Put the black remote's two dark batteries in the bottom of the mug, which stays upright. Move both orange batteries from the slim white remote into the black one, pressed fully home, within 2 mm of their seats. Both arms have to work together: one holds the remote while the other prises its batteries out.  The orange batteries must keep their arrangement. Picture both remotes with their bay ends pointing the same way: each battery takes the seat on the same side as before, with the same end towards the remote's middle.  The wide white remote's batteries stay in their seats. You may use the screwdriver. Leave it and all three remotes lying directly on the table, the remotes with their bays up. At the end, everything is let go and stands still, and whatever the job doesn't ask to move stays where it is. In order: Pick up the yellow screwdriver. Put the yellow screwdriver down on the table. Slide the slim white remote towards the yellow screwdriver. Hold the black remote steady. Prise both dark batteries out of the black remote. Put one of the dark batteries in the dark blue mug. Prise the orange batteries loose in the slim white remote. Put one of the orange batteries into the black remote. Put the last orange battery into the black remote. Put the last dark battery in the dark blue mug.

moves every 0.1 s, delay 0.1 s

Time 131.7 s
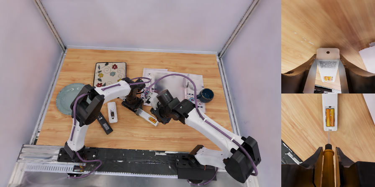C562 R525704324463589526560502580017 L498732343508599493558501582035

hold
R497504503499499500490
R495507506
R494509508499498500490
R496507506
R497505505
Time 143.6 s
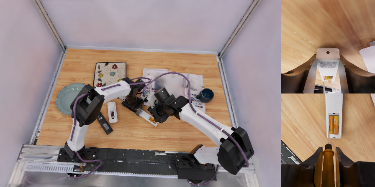C562 R521709325460590517559511580018 L499732343509599493558501582035

R502495501
R502497501
R501498502
R501499502
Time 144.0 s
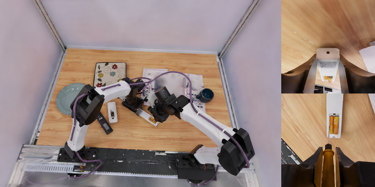C562 R521707325459590517557510581018 L499732343509599493558501582035

hold
hold
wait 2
R501503502
R500506502
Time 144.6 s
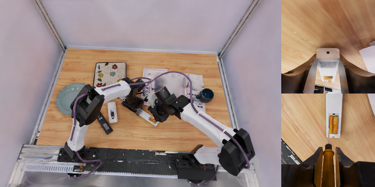C562 R522707326460590518558510581018 L499732343509599493558501582035

R500508502
R500511502
R500514501
R501516500
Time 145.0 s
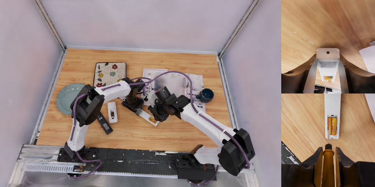C562 R521707326459589519558509581018 L499732343509599493558501582035

R501514499
R501512500
R501510499
R501510499
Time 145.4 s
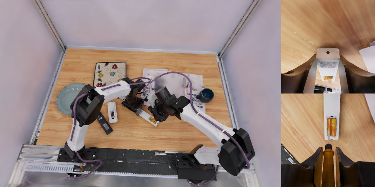C562 R521708327459589520558509581018 L499732343509599493558501582035

R501511498
R501511498
R501510498
R501507499
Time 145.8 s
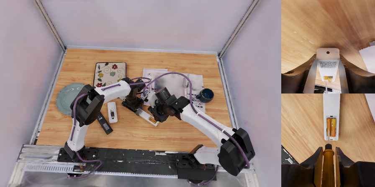C562 R522709327459589520558509581018 L499732343509599493558501582035

R500504500
hold
hold
hold
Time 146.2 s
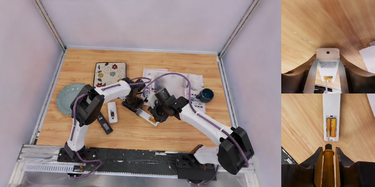C562 R522711327460589519558509581018 L499732343509599493558501582035

hold
R500502498
R500504497
R499505497
R499505496
R498505494
R497506492
R497506492
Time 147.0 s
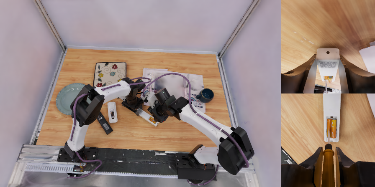C562 R521711327459589519558509581018 L499732343509599493558501582035

R498507492
R501506494
R501506496
R501506496
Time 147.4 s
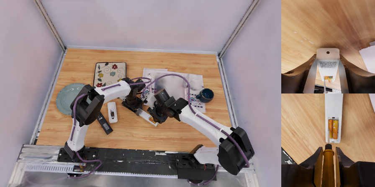C562 R521712326458589519558509581018 L499732343509599493558501582035

R501506496
R501506496
R501505496
R501505496
R501505496
R501505496
R501505496
R501505496
R502505496
R501505496
R501505496
R502505496
R500514497
R499522499498500498490
R499528499498499497490
R498530500497499497490
R499528500498499497490
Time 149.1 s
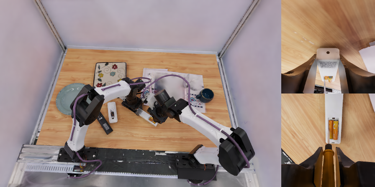C562 R520712326457588520558510581018 L498731343508599493558501581035

R500527499497500496490
R499516497502500493490
R498505495507500489490
R498505495507500489490
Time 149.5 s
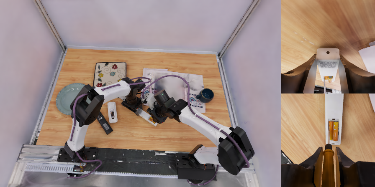C562 R520713326458588521557508582018 L498731343508599494558501581035

R501508497504502492490
R503508499500503495490
R503508499499503496490
R503508498499503496490
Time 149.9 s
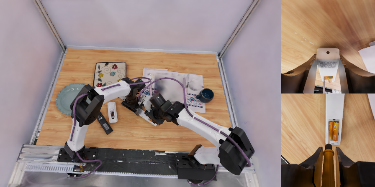C562 R519713325462589525556500583018 L498731343508599494558501581035

R503508499499503496490
R503508499499502496490
R503508498499502497490
R503508499499502497490
R503508499499502497490
R503508498499502496490
R503508498499502497490
R503508498499502497490
R501508496504503493490
R498508494510503489490
R496509492515503486490
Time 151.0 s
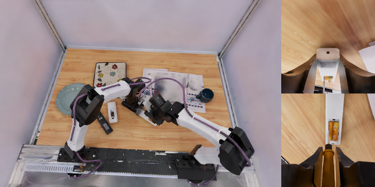C562 R518713325464589527556497583018 L498731343508599494558501581035

R496509492517504486490
R497510493517505487490
R497510494517506487490
R497511495517506488490
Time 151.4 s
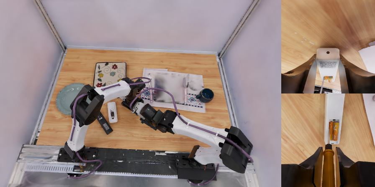C562 R516714322476587543552474582018 L498731343508599494558501581035

R497511495516507489490
R499511497513507492490
R499510497511507494490
R499509498510507495490
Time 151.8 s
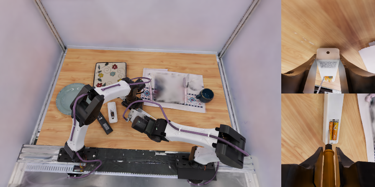C562 R515714320487582556546455576017 L498731343508599494558500581035

R498509497510506495490
R499509497511506495490
R499508498507506497490
R500503497504504499490 L502500502
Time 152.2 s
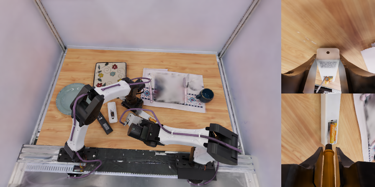C562 R514716320494576565544444570017 L498731343508599492557502582035

R500502498501504501490 L502500502
R501502498500503501490 L502500502
R500502498 L502500502
R501502498 L502500502
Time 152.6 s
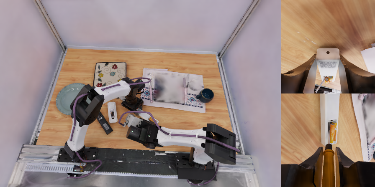C562 R514716320495574567545442568017 L498731343508599492557502582035

R501502498 L502500502
R501502499 L502500502
R501501499 L502500502
R501501499 L501500502
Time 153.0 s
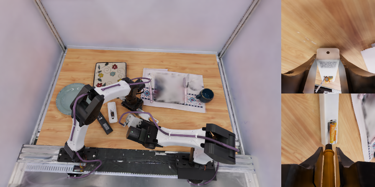C562 R514717320495573568547442566017 L498731343508599492557502582035

R500501499 L501500502
L502500502
L501500502
L501500502
R500501498 L501500502
R499498496
R498495494
R496492493
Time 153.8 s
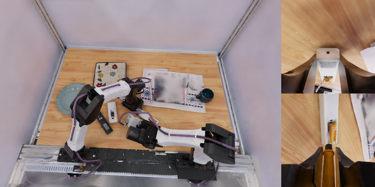C562 R514717320496573568547441566017 L498731343508599493558501582035

R495488491
R493486490
R491483490 L499500502
R494478493494497506490 L499500503
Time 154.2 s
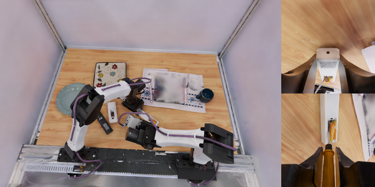C562 R514716318498574567547441566017 L498731342509599492559501581035

R498473495489498510490 L499500503
R498476497489498511490 L499500503
R496478498492497509490 L500500502
R493484498496496506490
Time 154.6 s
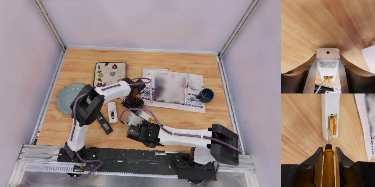C562 R514712316495579561550449570017 L499731343509599492558501581035

R495487500499496503490
R496485503501497502490 L497500500
R496484504502497502490 L497500499
R496485505503498502490 L498500499
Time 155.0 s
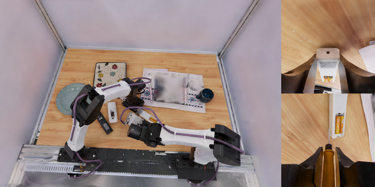C562 R514712315493582557550453573017 L499731343509599493557500582035

R498488504503499502490 L498500498
R500493503 L498500499
R501498503 L498500499
R501499503 L498500498
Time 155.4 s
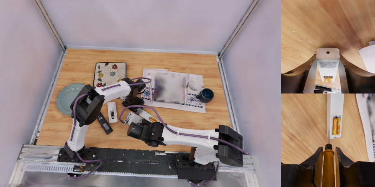C562 R513709315490581558549453573017 L499732343509599493557500582035

R500499502 L498500498
R500499502 L498500498
L498500498
L499500498
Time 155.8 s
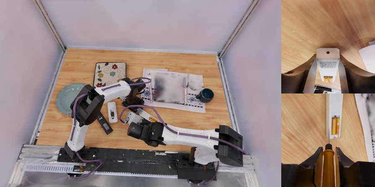C562 R513709316490580559549453573017 L499732343509599493557500582035

L498500498
L499500499
hold
hold
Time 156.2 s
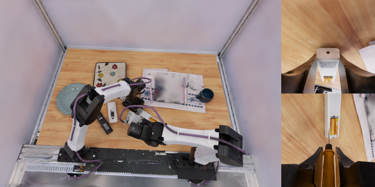C562 R513708316490580560550452572018 L499732343509599493558500582035

L499500499500500501522
L499500499500500501522
L499500500500500501519
L501500502
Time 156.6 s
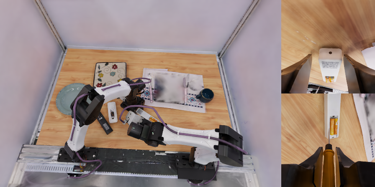C562 R513708316490580560550452572018 L498732342508599492558502582055

L502499504
L503499503
L503499504
R507491500493500505490 L503484503
R515481501487499510490 L503469503
R525475501482499515490 L500467503501508498500
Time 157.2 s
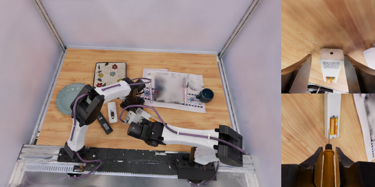C562 R514708317490581558551454573018 L498731342507599492558503581056

R531473499480497518490 L495468503501516498500
R533480494478494517490 L490474499501523498500
R535490490476491516490 L487478496500527498500
R533498487475489514490 L485480497500529498500
